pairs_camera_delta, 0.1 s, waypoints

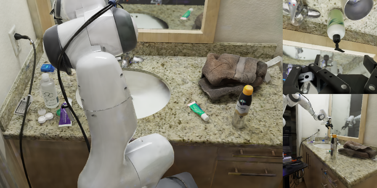R -201 -305 1387, -12 22 97, -98 14 -15, 88. Camera 946, 0 -74 -67

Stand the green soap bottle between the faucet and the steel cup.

position x=+0 y=+3 z=-3 rotation rx=+0.0 ry=+0.9 rz=+0.1 grip=-1
